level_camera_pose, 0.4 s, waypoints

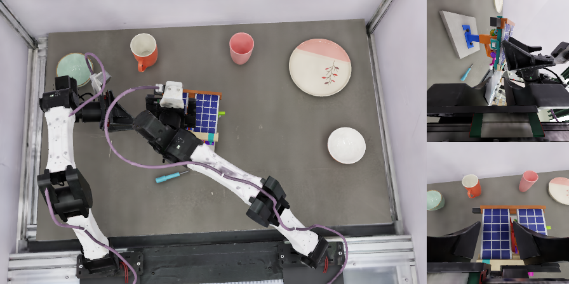R -112 1223 438, 8 44 90, 100 0 -9, 78. L -229 1224 384, 93 34 14, 34 -94 2, 29. Camera 1441, 0 97 26, 100 0 0
R472806360508544590600500491078 L443806346593534514534406502029

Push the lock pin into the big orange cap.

R474802356510545589599498490078 L443810344591540514542410485030
